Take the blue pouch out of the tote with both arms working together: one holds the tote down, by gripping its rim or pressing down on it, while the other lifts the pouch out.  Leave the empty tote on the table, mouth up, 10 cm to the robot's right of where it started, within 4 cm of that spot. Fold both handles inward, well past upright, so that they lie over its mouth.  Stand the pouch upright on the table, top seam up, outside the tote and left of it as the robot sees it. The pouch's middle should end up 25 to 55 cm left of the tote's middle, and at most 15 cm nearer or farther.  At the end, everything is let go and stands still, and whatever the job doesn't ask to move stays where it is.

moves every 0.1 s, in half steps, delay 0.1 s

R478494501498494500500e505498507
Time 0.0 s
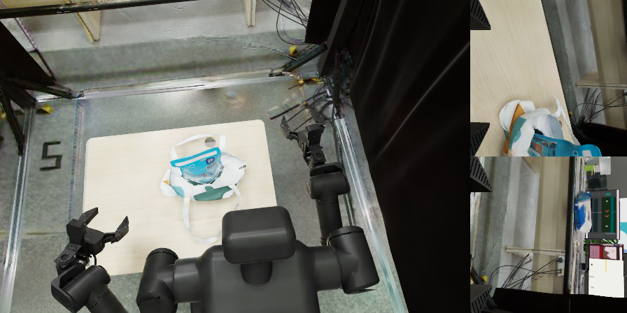C568 R552785412478527594597497523108e577779267 L386788314522559578596501473108e431767207

R417484497496480501500e518494528
R340472482492458497500e535488554
R292478448485442490500e550478576
R282500405479432481500e562466589
R313540363476430467500e566456588
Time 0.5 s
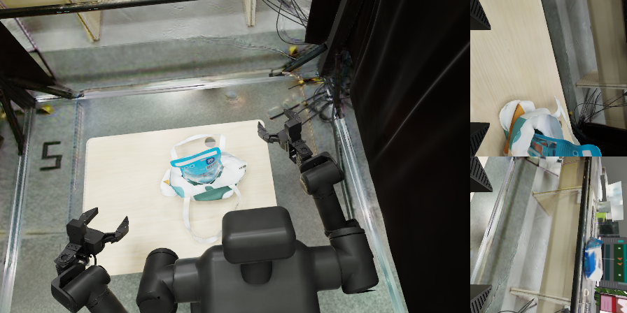C568 R525783407456535583588499547108e582777275 L386788314522559578596501473108e431767207

R372576337472436457500e563450581
R436592337472444455500e557450567
R486584365478458458500e545456551
R509554416486476472500e528470531
R506520467494490489500e512486513
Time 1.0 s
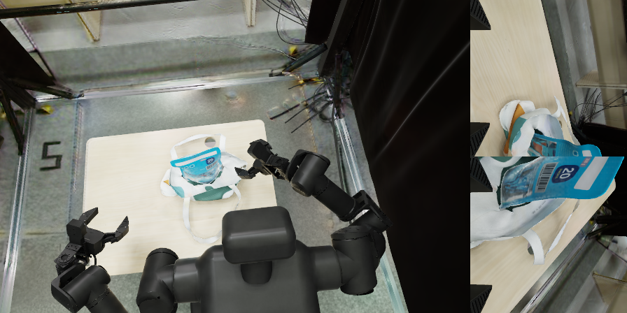C568 R497802367441571539550494586108e597766293 L386788314522559578596501473108e431767207

R503502496
R500500500
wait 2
L505498507502502500500e497502504
L522494531503508496500e488510518
L548486562507516491500e475518538
L574474589511526491500e465524557
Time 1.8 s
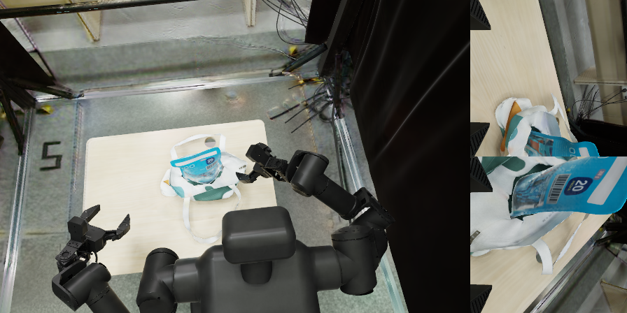C568 R498803365442573537548493588108e598764295 L389787318525557578595500469108e429768210

L595464607513534488500e455526574
L614452616513542488500e447526592
L630442614513548490500e441518604
L639436605509550495500e438508615
L643434590506552501500e437496619
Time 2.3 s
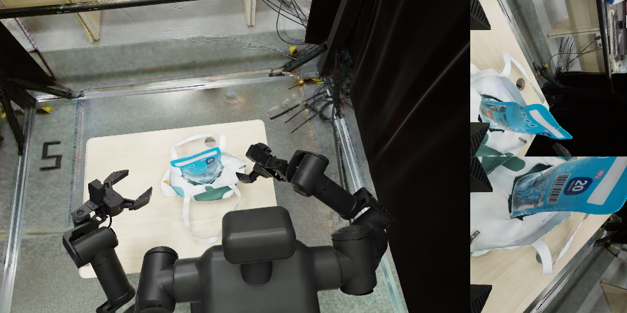C568 R498803365442573537548493588108e598764295 L416776343555547569579496439108e417773230

L638436571503552508500e435482623
L626446550498550512500e435466619
L607458532494546519500e436452613
L583470517491542525500e439440603
L557484507487534528500e443430588
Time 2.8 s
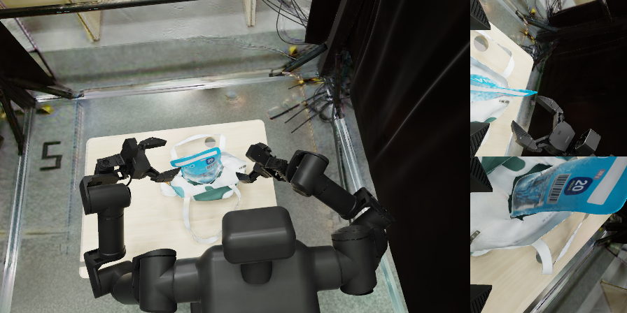C568 R498803365442573537548493588108e598764295 L446763357574555539547500412108e401766258

L530494500486526530500e447424573
L509502495484518530500e453424559
L489506493484512530500e460426546
L477508493485506528500e466432531
L467508494487502524500e472440520
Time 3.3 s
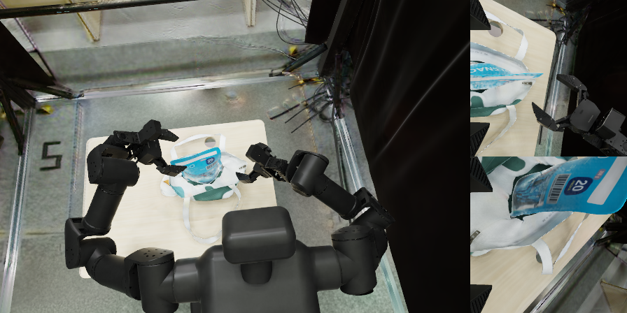C568 R498803365442573537548493588108e598764295 L451763356564575519530498405108e389749274

L467506494488500520500e477452511
L471504496492498513500e485464506
L483502496495498509500e490480501
L494502499e496492501
hold
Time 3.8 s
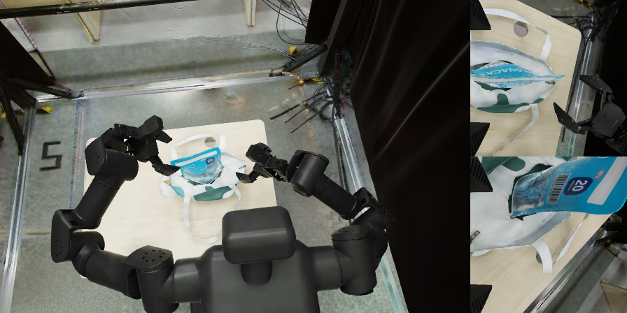C568 R498803365442573537548493588108e598764295 L444764354552585512531494405108e384738277

hold
hold
hold
R499506506500500500460 L508504503500500500460
R496514513500500500460 L521508503500500500460
R494516515500500500460 L529512504500500498460
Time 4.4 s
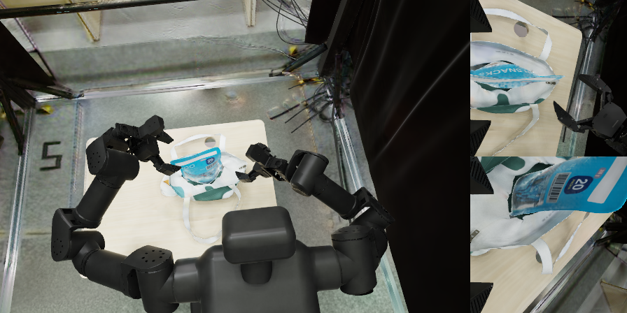C568 R497804366442573537548493588097e598764295 L445765355551585512532494405096e384738277

R493510509500500500460 L522508501502500500463e499492504
R493510509500500500468 L520508501500500500479e497488504
R491512511500498500478 L521508503500502502488
R492516513500498500489 L529514502
R495510509 L518510502
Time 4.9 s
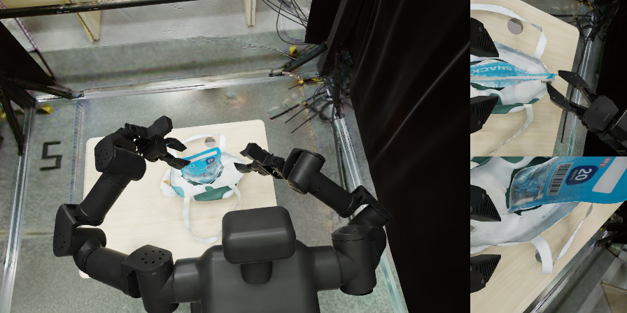C568 R496807369442573537547493588043e597764296 L451768356551585512531494405052e385738280

R493512507 L516512502
R491512509 L517516504
R491514509 L518520502
R493510507 L514518500
R491510507 L512518500
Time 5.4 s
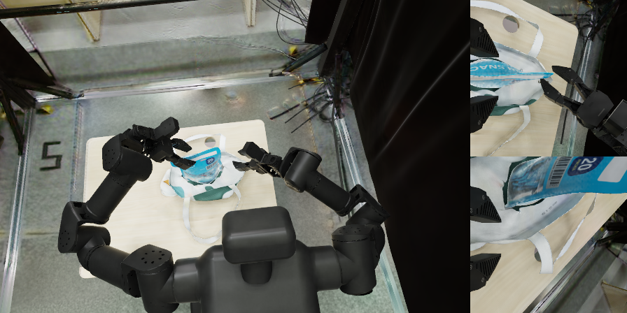C568 R494810371442573537547493588041e595764298 L454771357551585512531494405051e387740281

R491510505 L512518500
R493510505 L512518500
R495508505 L510516501
R495506505 L508514501
R494506503 L506512501
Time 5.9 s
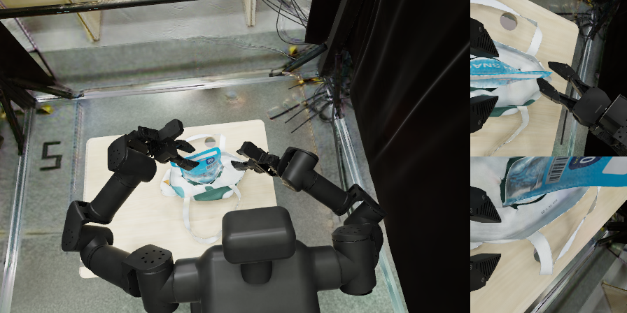C568 R492813372442573536547493588041e594764298 L457775357551585512531494405051e389742282

R494504503 L506510499
R496504502 L506510499
R494504503 L506510499
R494504503 L506510499
R494504503 L506508501
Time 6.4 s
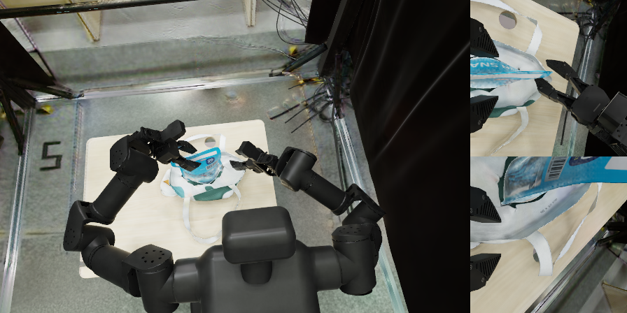C568 R491814373442573536547493588041e593765299 L458777357551585512531494405051e389744282

R496504502 L506508501
R496506502 L506510501
R496504502 L506510501
R496504502 L506510499
R496504502 L506510499
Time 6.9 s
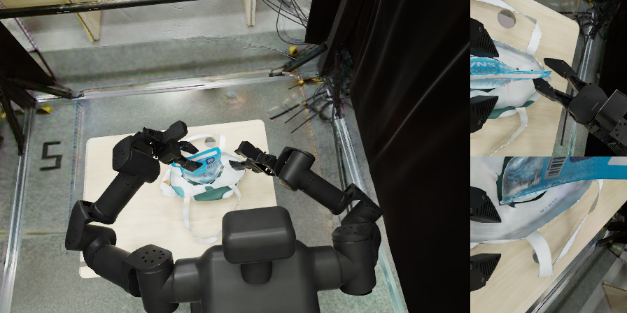C568 R490815374442573536547493588041e592765299 L459778358551585512531494405051e390745282

R496504502 L506510499
R496504502 L506510499
R496502502500500500460 L504506499500500498460
R498500500500500500460 L502504500500500498460
R500500500500500500469 L502500500500500500460e496492501
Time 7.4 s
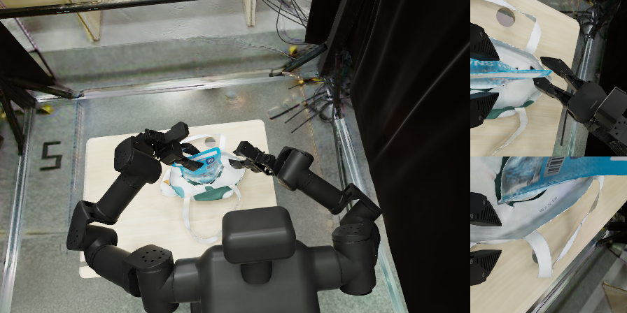C568 R489816374442573537547493588021e591765299 L460780358552585512531494405033e390745282

R500500498500500500489 L502500500500500500477e496492502
R499500496500500500494 L502500498500500500485
R499500496500500500494 L502500498500500500485
R500500498500500500494 L502500498500500500486
hold
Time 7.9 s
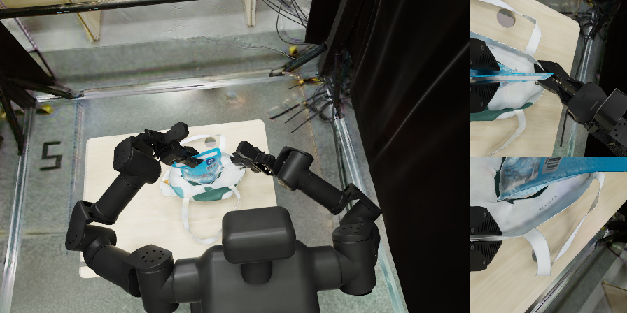C568 R489816374442573537547493588007e591765299 L460780358552585512531494405016e390745282

hold
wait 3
L500488500
L500476500
L500466502
L501464504
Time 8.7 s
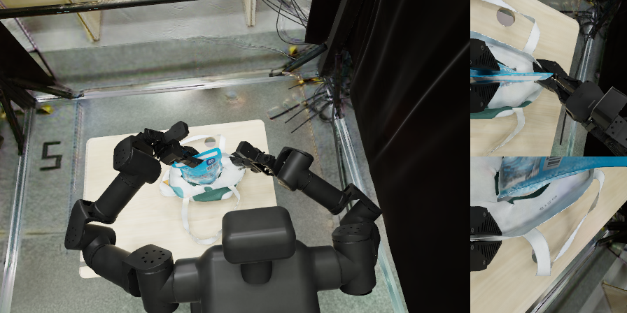C568 R489816374442573537547493588007e591765299 L460778357552585512532494405016e390744283

L501464504
L500470502
L498470502
L500468502
L501466504
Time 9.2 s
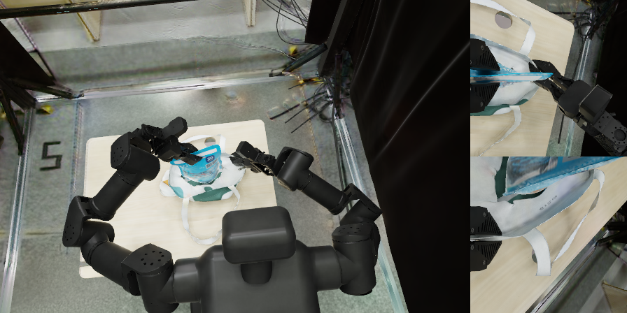C568 R489816374442573537547493588007e591765299 L460771357552585512532494405016e389741285

L501466504
L500466502
L500470502
L498470502
L498468502
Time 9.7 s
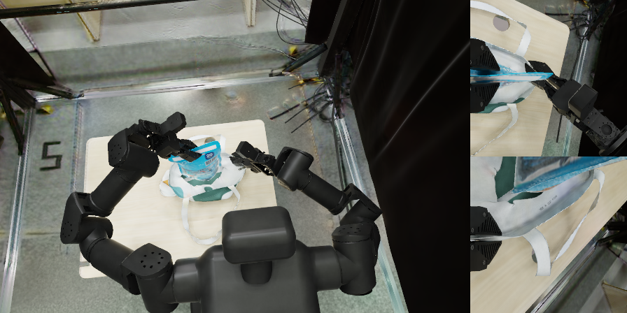C568 R489816374442573537547493588007e591765299 L460764357552585512532494405016e389737288

L496464502
L496464502e491468507
L496466502e491466507
L495470507
L489474506
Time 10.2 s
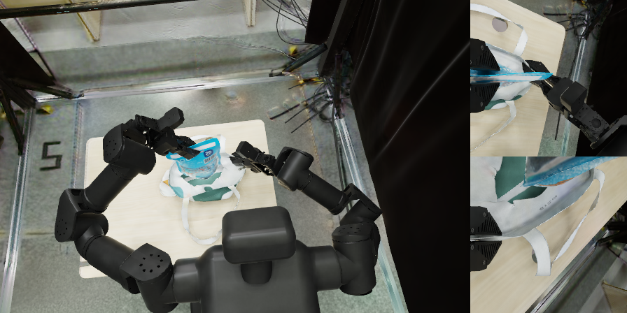C568 R489816374442573537547493588006e591765299 L460757357552585512531494405016e387731289

L484474502
L478474503
L480472501
L478472501e485470490
L482474502e485470490
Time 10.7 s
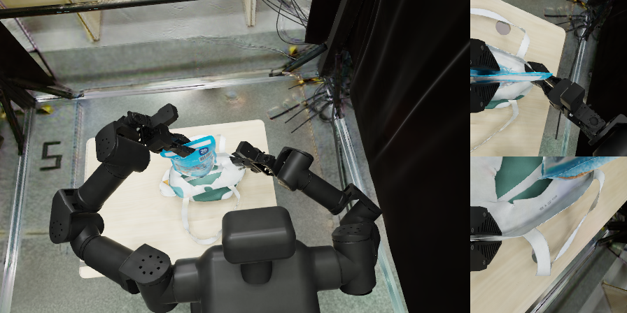C568 R489816374442573537547493588006e591765299 L456751356552585511531493405016e386728288

L487484508
L495494505
L498498502
L498496502
L498496502
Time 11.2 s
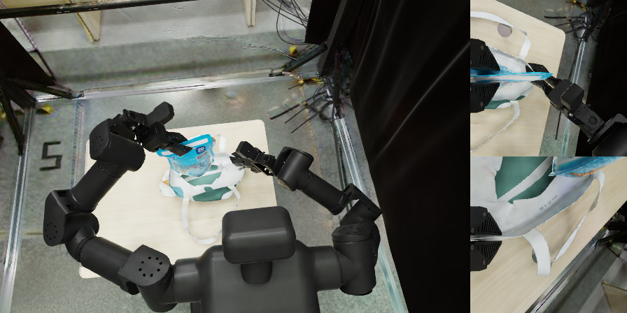C568 R489816374442573537547493588006e591765299 L454749357552585512531494405016e384725287

L498496502
L498496502
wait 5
L487500508500498498490e499504496
L451502527499490494490e494510483
L397510548501476490490e485520462
L342520555501466490490e479524444
L298530542499462494490e477520434
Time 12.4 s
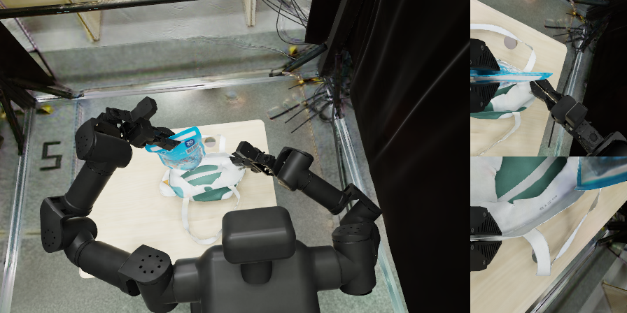C568 R489816374442573537547493588006e591765299 L440749363554582518540494409016e382726282

L274540517498460498490e477514430
L273544489496462502490e479506430
L292540468495466507490e482498440
L336532461495474507490e488494453
L401520468495486505490e492494473
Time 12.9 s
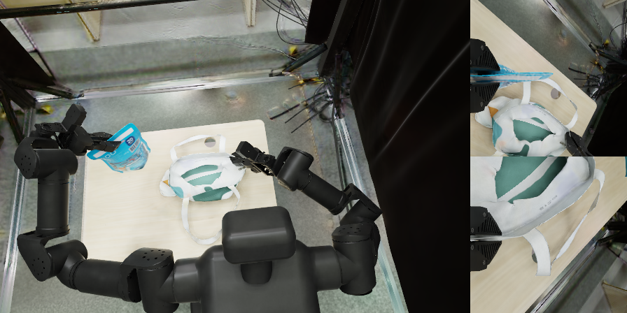C568 R489816374442573537547493588006e591765299 L388757364544584533566494425016e377728267

L462510485496494502490e497498490
L493504495
hold
hold
hold
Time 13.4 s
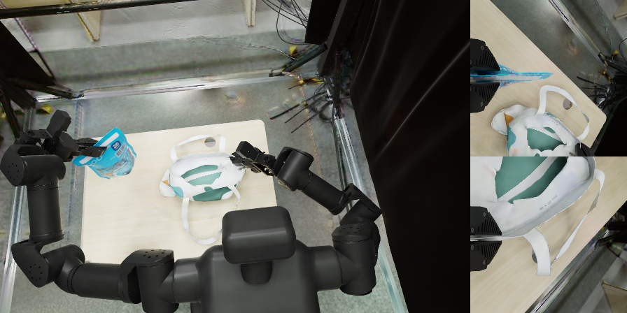C568 R489816374442573537547493588006e591765299 L379759361541585533569494428015e376728264

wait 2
L502512500
L502524500
L502532500
L502524500e495488491
L500522500e493484489
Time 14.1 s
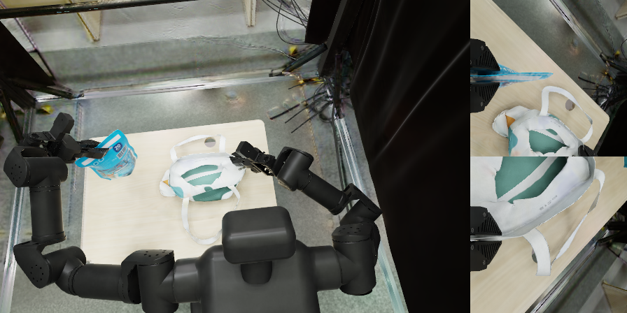C568 R489816374442573537547493588006e591765299 L379763361541585533569494428015e377729263

L496528497
L502536498
L502526498
L500522498
L498526500
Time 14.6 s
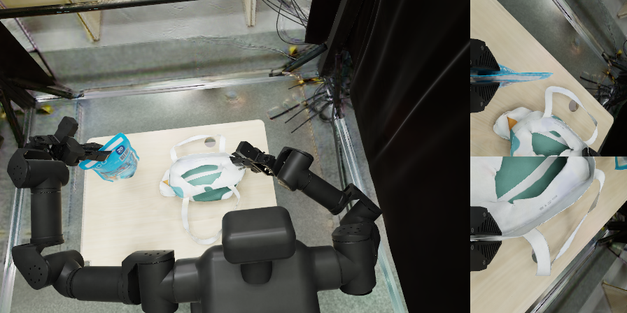C568 R489816374442573537547493588006e591765299 L379769361541585533569494428015e376728262

L500532500e499500494
L500524500e497494494
L498524496
L500528498
L502534498
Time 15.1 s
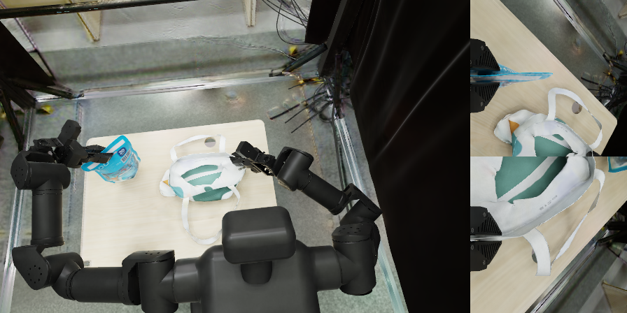C568 R489816374442573537547493588006e591765299 L379775361541585533569495428015e376729260

L502524500
L500518500
L500518500
L500520498
L500514498
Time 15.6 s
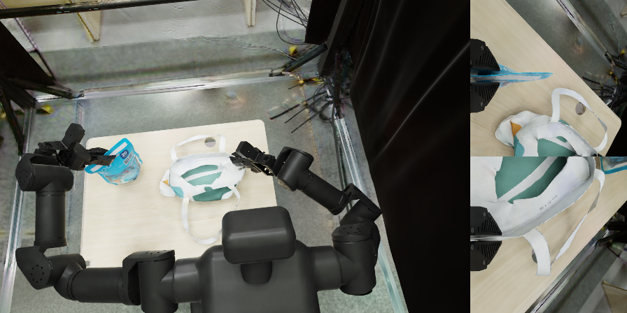C568 R489816374442573537547493588006e591765299 L379780361541585533569494428015e377731260

L498506500500500500540
L498504500500500500540
L500506500500500500540
L500506498500500500526
L500506498498500498513
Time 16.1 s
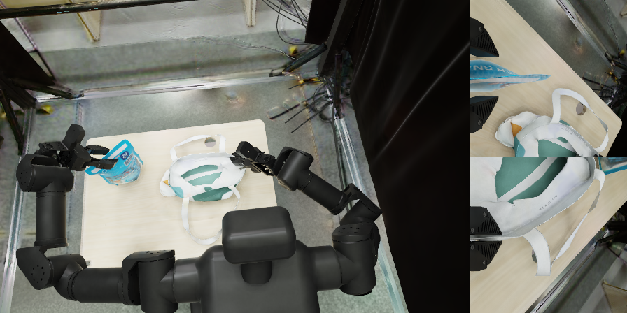C568 R489816374442573537547493588006e591765299 L379781361541585533569495428055e377731260

L500504500498500498506
hold
hold
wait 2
R504498501 L500488500
R511498505500496500495 L500476500
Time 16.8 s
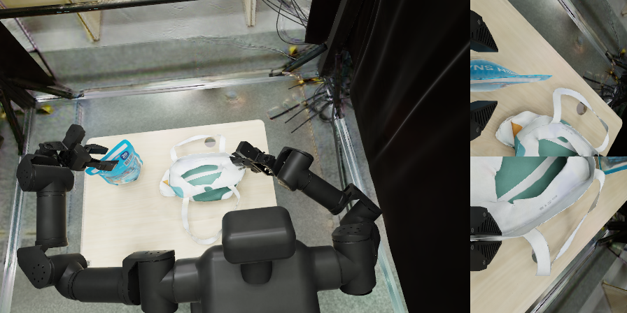C568 R489816374442573537547493588006e591765299 L379781361542585533569493428064e377731261

R515496506 L500468500
R517496510500496500495 L502468500
R511494507 L502468502
R518494512500494500495 L506468497
R519494510500492502495 L509472491
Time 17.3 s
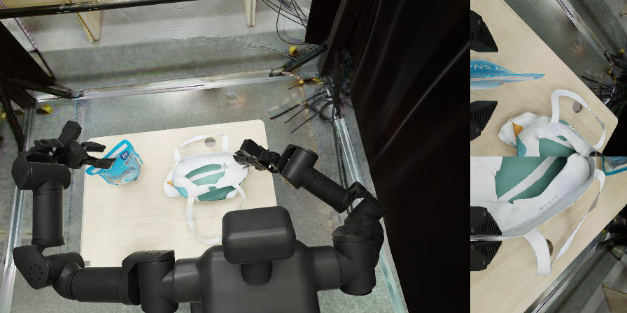C568 R493816375441573534544493590006e595763300 L379775361542585533569493428064e376729260

R526496515502494500495 L510474487
R524498513502494500495 L510476487
R522496513502492500495 L512476486
R524496513502494500495 L514478484
R524496515502494500495 L514480482
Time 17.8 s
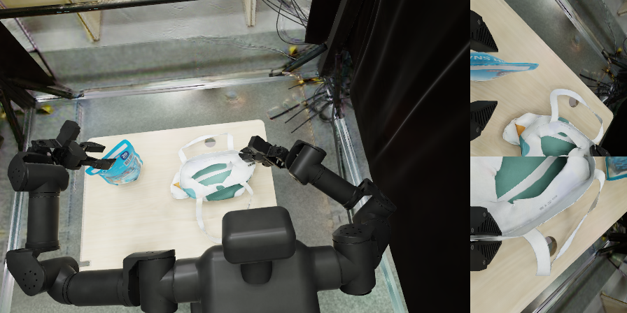C568 R498816378439573531539493592006e600759301 L381769358542585533569493428064e375725257

R522496513500492500495 L514480484
R524496513500492500495 L516482482
R522496513502494500495 L518484480
R524498513502494500495 L518486480
R522498511502492502495 L518488480
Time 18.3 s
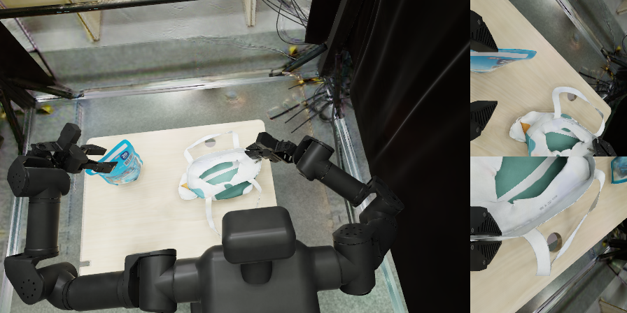C568 R505816381437573527533493594006e604755302 L385764353542585533569493428064e375726253

R513498510 L511492489
R509498507 L511494489502500500460
R506496503500496500495 L512494486502500500460
R509496505 L514492484500500500460e500500486
R509496509 L512492486500500500464e498494486
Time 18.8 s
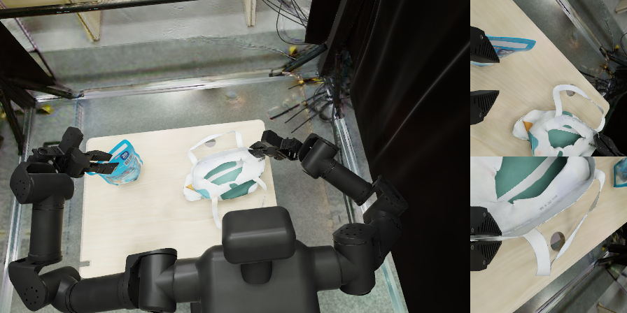C568 R509816382436573525529493595006e606753302 L388763349542585533569494428031e375729250

R507496505500496500495 L511494489500500502475
R507496505 L511496489500500500487
R505496505 L509496491
L507496491
L507496491
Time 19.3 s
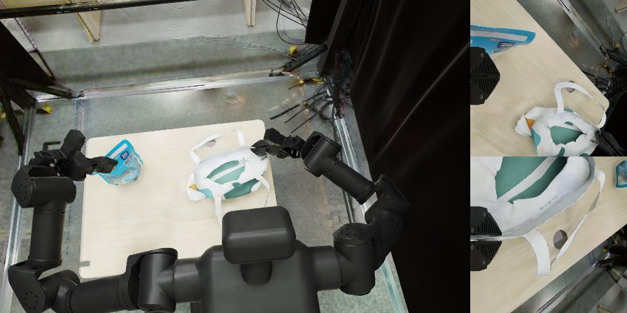C568 R511816383436573523528494596006e607752303 L391761346542585533570494428000e376729248

R498498500 L507496491
L507498493e499492490
L507498493e497490490
R498500500 L505496493
R500502500 L507496493
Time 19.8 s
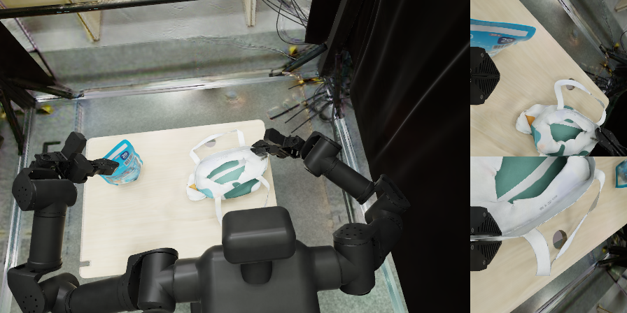C568 R511816383436573524528493596006e607752303 L392761344542585533570494428000e376729246

L507496493
L505498493
L505498493
R500502500 L507498493
R500504500 L507496493
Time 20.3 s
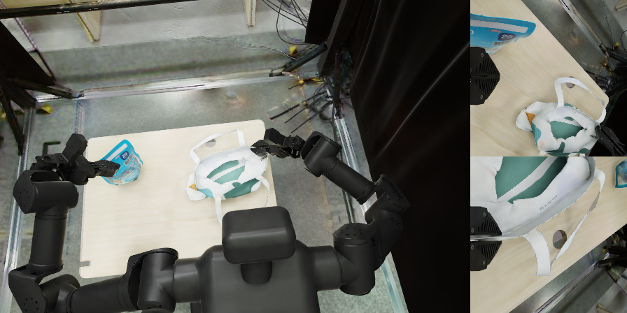C568 R511816383436573524528493596006e607752303 L393760343542585533570494428000e376729245

L505496493e499490492
L503498496e497490492
hold
hold
hold
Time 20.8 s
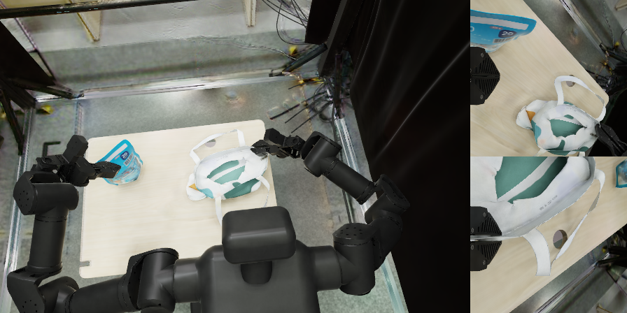C568 R511816383436573524528493596006e607752303 L394760342542585533570494428000e376730243

hold
L497514504502500500500e504510498
L488554516507496495500e515542492
L486610530513492488500e533584490
L510658545516492484500e556618495
L558684561519496479500e578634510
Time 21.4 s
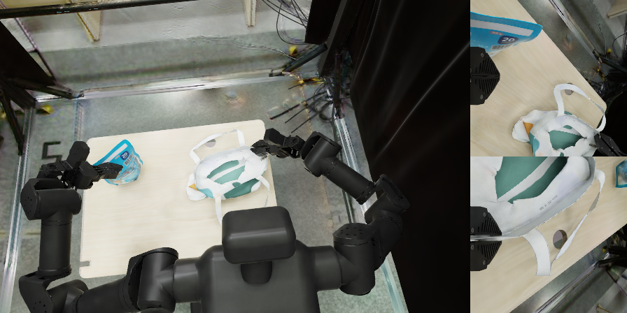C568 R511816383436573524528493596006e607752303 L392774347543580541572497430000e381740242

L621684577521502475500e596636526
L672660585523508475500e606622543
L701618585525514479500e607598549
L689572570522514483500e591570547
L631534546515510488500e559540533
